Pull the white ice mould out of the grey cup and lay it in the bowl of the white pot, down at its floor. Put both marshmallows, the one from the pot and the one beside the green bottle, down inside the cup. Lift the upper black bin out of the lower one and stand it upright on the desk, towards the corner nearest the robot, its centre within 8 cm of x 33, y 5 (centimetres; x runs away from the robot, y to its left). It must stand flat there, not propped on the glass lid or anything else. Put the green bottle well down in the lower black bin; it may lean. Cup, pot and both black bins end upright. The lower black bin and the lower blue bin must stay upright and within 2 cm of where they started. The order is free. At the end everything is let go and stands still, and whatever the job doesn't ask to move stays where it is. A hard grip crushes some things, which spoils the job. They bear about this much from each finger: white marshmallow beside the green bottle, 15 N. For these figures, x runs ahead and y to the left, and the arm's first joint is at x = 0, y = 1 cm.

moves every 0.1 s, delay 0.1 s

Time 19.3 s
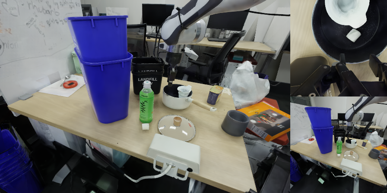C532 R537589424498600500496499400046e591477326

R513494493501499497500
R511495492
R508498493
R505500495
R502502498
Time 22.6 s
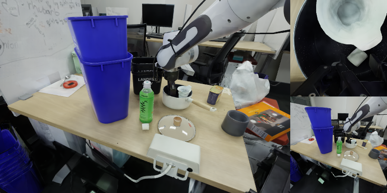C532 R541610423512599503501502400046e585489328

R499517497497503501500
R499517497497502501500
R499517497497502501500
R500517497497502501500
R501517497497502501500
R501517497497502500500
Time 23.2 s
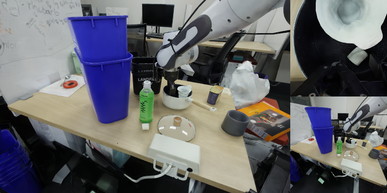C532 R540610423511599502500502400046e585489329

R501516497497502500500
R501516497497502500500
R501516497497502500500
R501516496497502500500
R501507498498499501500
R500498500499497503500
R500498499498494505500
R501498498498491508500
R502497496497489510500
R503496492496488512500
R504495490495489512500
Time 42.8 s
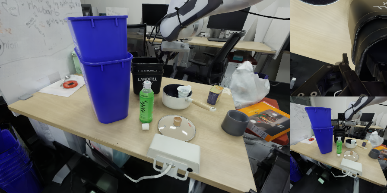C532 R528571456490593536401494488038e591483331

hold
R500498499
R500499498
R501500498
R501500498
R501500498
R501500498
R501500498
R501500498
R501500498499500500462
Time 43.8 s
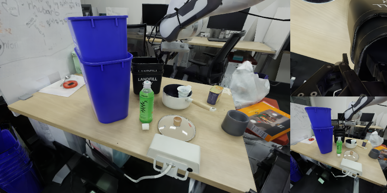C532 R528571457490592537401494488038e591484332

R501500498499500500462
R501500498499500500466
R501500498500500500476
R501500498500500500485
R501500498500500500495
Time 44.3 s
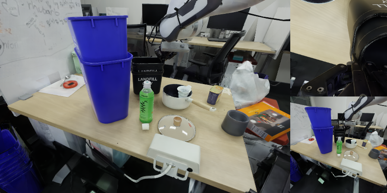C532 R528571457490592537401494488004e591484332

R501500498
R501500498
R501500498
R501500498
R501500498
R501500498
hold
R500499499
R500497499
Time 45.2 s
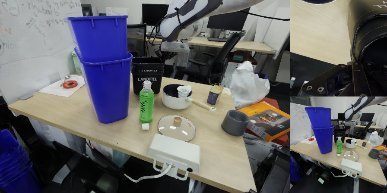C532 R528571456490593537401494488004e591483331

R499495500
R499492501
R498488501
R498484502
R497480503
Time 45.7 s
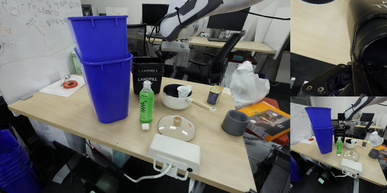C532 R528569456489592537401493488004e592482331

R497477503
R497474503
R497471504
R497468505
R497466505
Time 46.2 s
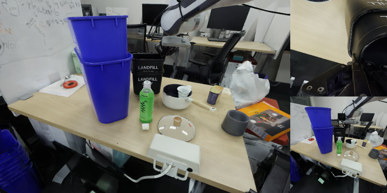C532 R528563456488593536401492488004e593480330

R498465506
R500465507
R501465507501500497496
R501465508501500497496
R502464508501500497496
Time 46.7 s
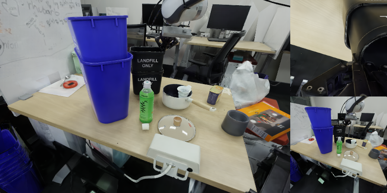C532 R527553455488593535401492488004e594477329

R502464509501500497496
R502464509501501497496
R503464510502501497496
R503467510502501497496
R503470510502501498496
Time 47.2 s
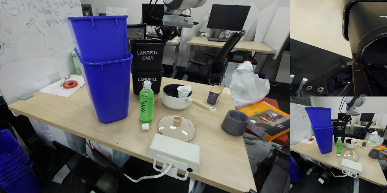C532 R526542455488593535401492487004e595476328

R503478510
R503485509501501498496
R503490509501501497496
R503492509501501497496
R502492509502501497496
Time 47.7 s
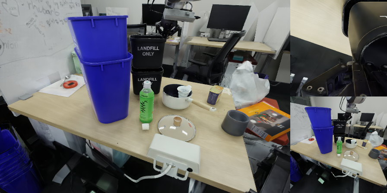C532 R527539455488593534401492487004e596475328

R502492510502501498496
R500492510
R498493510
R496493508
R495494506
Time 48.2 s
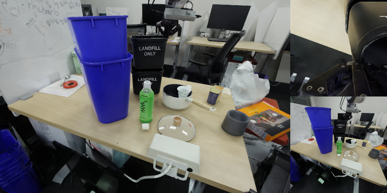C532 R528538456490593535401494488004e596476329

R496495503
R497496501
R499498500
hold
hold
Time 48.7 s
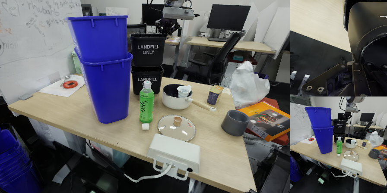C532 R527537457490593536401494488004e596477329

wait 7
R505501493500498500496
R509502487500495500496
R515502479500492500496
R519500471500489500496
R526499458500484500496
R531499446499481501496
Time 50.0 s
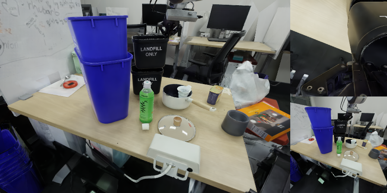C532 R531538455489593536402496482004e599471326

R537501432499477501496
R540502422499474502496
R542503415499472502496
R542503411499472503496
R541503410499472503496
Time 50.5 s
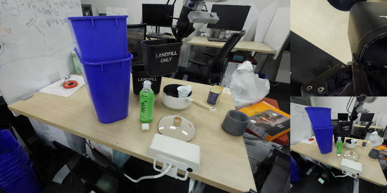C532 R547540434481593530411497454004e613454312

R540503410500472504496
R539502411500472504496
R538502413501472504496
R537502414501472504496
R535501415502472504496
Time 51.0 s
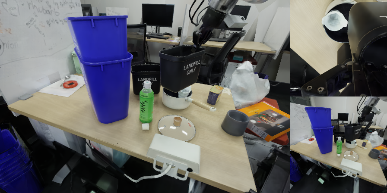C532 R561542408472594520431495428004e631444295

R534502415502473504496
R534502414502473504496
R534502413502473504496
R534502412501473504496
R532505417501475504496
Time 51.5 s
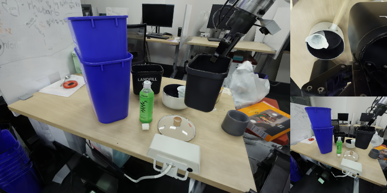C532 R571544384467594511454494411004e647441281

R530509423502477504496
R525521437502481503496
R520532449502484502496
R513543465502489502496
R507550479503492502496
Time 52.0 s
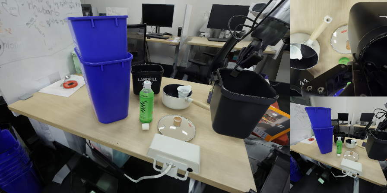C532 R580552363464593503473492404004e659443270

R501552488503495502496
R497552493502497502496
R497549497502497501496
R497547499502498501496
R499541500
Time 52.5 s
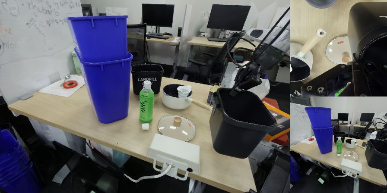C532 R580570361462593502475492403004e655442279

R500538500
R501532499502498499496
R501527499502498499496
R501521500502498499496
R500517501503498500496
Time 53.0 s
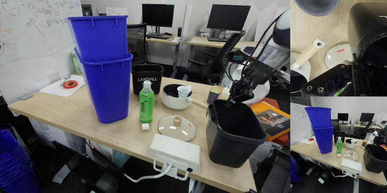C532 R580580360462593502476492403004e649441287

R500511502503498500540
R501507503503498500540
R501504503503498500540
R502504501502499500534
R502504500502499499525
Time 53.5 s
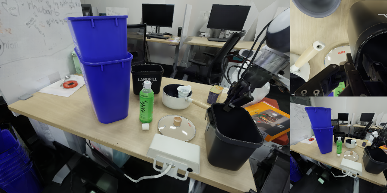C532 R580581361462592502476492403033e646441289

R502504499502498499516
R502504499502499499507
R502504499
R502503498
R502502498
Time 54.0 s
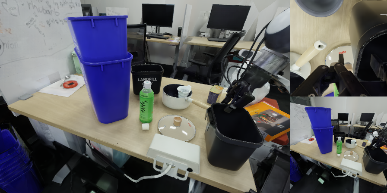C532 R580582361462593503477494403050e646441289

R502501498
R501500498
hold
hold
hold
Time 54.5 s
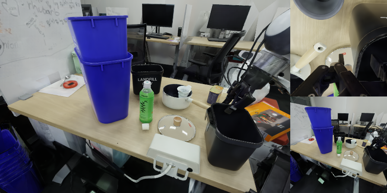C532 R580582361463593503477494403050e646441289

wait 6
R501495499
R503492499
R506485499
R510479499
R513471497
R515465495
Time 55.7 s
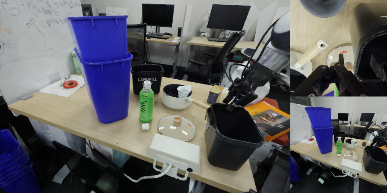C532 R582577362463593504478496403050e652442283

R514460494
R513457494499502500500
R498464497499505500500
R484472500500509500500
R464484504500512500500
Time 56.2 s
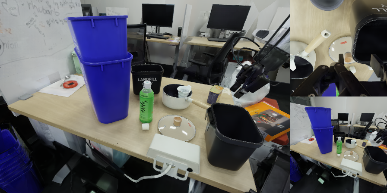C532 R581562362459591507474496404050e659443275

R451494509501514499500
R433498516501518500506
R420502521501520500506
R412506525501521500500
R407509527501522499500
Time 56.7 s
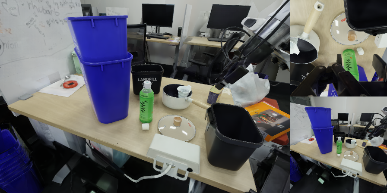C532 R560557365457588519456498410056e651442278

R405511529501522500500
R412513528501521500500
R432515525500516500500
R442514526500515500500
R458512523500512500500
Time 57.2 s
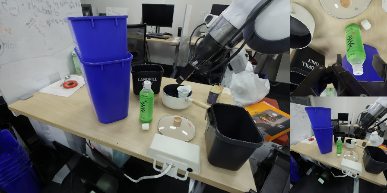C532 R530557371461586532437500423056e629442288

R452509522500514500500
R462509518500511500500
R459510518500511500500
R457511518500512499500
R459511517500511499500
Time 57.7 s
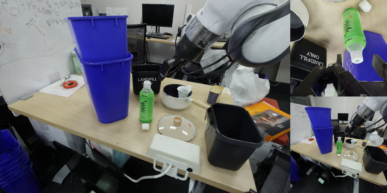C532 R516556375462584538428499431056e620445294

R462511516500510498500
R475512514500508497500
R485512512500506497500
R493511511500504497500
R498511509500503496500
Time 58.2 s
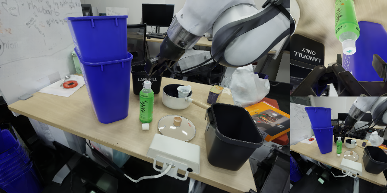C532 R508556376463584540424498435056e614447297

R499510508500503496500
R499510507500503496500
R498509506500502497500
R497507504
R498504502
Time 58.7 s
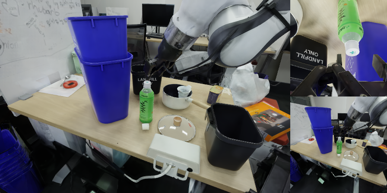C532 R508559378467585541423500436056e612448298

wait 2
R501498499
R502498499
R502499499
R502499499
R502499499
R502499498
R502499498
R502499498
R501502500
R500505501
R497512505
R495520508
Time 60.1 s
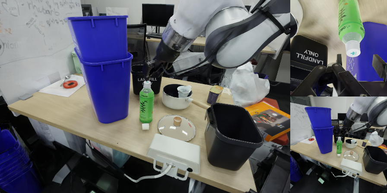C532 R508559379467585541423501437056e610449299

R492526510
R487530513
R485527513
R484523513
R486516510
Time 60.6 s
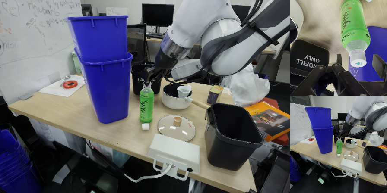C532 R507568382469586540422502437056e606452302

R487509507
R489505505
R490503504
R492503504
R492503504
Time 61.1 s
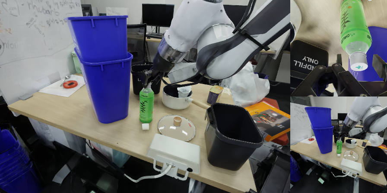C532 R506569382468586541423501437056e604453303

R494504504
R495503503
R497502502
hold
hold
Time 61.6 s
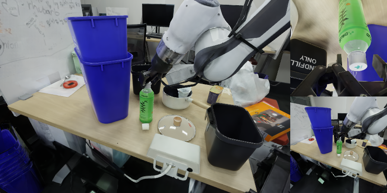C532 R504570383467585541423500436056e603454304

hold
hold
hold
R502499499
R502499499
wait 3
R501499499500500500460
R501499499500500500460
R501499499500500500460
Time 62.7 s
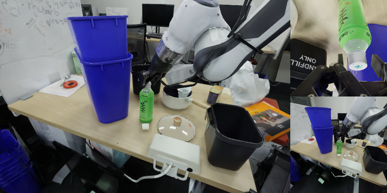C532 R504570383467585541423500436038e602454304

R501499499500500500460
R501499499500500500467
R501499499500500500471
R501499499500500500471
R501499499500500500471
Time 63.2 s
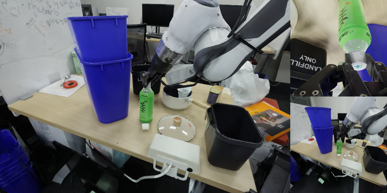C532 R504570383467585541423500436029e603454304

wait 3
R502500499
R502496499
R501492499
R501484500
R502477500
R507467502499501499490
R510458503499502499490
R515444506499502498490
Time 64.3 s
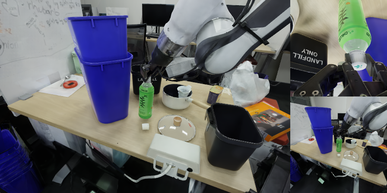C532 R504561385466584542422499438029e608451301

R519434508499503498490
R521424513498503498490
R521418519498503498490
R515426535498503498490
R507437550499503498490
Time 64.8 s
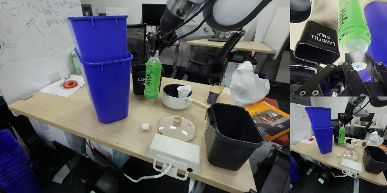C532 R512532391469584545417499444029e618446296

R496462568499503498490
R485483583498502498490
R476501594498502498490
R470512602498501498490
R467516601498501498490
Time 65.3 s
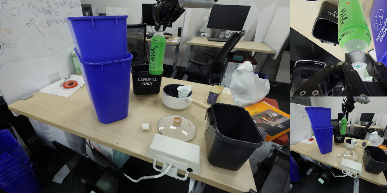C532 R514519417472584547414500449029e615450303

R466516598
R467513586498500499490
R469510575
R472509560
R475507548499498501490
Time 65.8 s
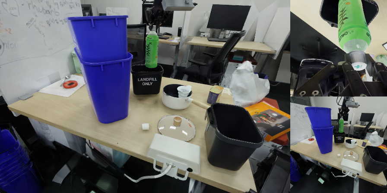C532 R509523447477585548412502453029e601466322

R479507532498497502490
R483506520498497502490
R486506512498497502490
R489505507497497501490
R491505505497497501490
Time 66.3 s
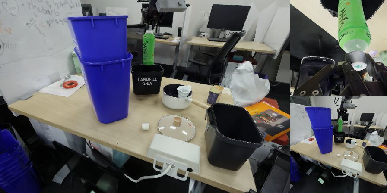C532 R506523452477584548411502454029e597474328

R492506504497497501490
R492503505499497502490
R493499506
R495494504
R497492502
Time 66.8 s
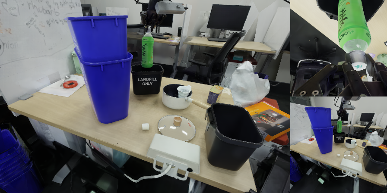C532 R504526454475585546413500452029e596477330

R498493499
R500496498
R501499498
R502501498
R502501498
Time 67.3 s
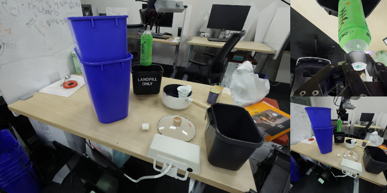C532 R503524454474585546413500451029e596477330

R502501498
R502501498
R502501498
R502501498
R502501498
R502501498
R501500498
R501499498
R501499499
R501498499
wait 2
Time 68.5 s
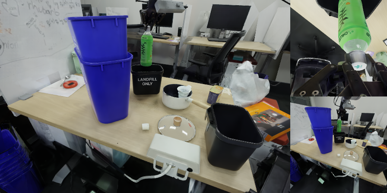C532 R504524454474585546413500451029e596477330

hold
hold
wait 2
R499504500
R499508501
R499515501
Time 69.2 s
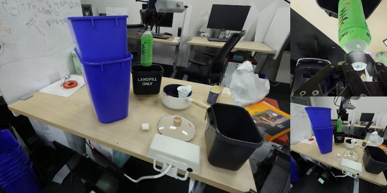C532 R504525453474585546413500451029e596477330

R499521503
R498529504
R498536504
R497542505
R496547506
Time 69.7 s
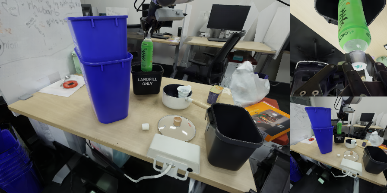C532 R504537452474586545413500451029e596478331

R495550507
R495551508
R495549508
R495546508
R495541508
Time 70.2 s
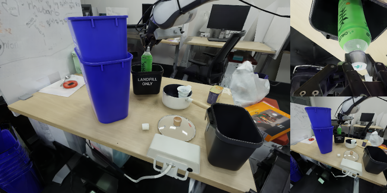C532 R504555453474586544414500450029e594482332

R495537508
R495531508
R495526507
R495520507
R495516507
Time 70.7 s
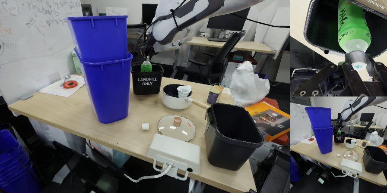C532 R504565453474586544414500450029e593485334

R496511507502502501523
R496507507502502501523
R496504507502502501523
R495503507502502502514
R495503507502502502505
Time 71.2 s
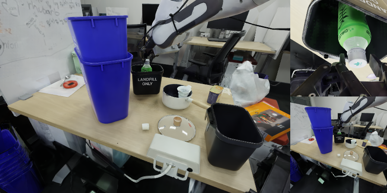C532 R504567453474586545413500450052e592487334

R496503506
R496503506
R497501505
R497499504
R498498503
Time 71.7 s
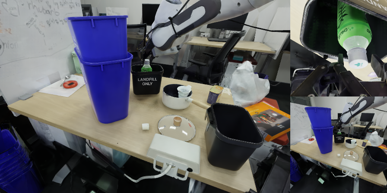C532 R503568454474585546413500451051e591488334

R499499502
hold
hold
hold
hold
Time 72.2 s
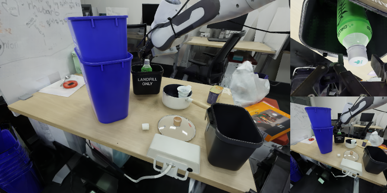C532 R503568455474585547413500451051e592488334

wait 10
R503495497
R504491495
R506482490
R509474485
R514463476
R518456468
R523461454496502498500
R528470442494503497500
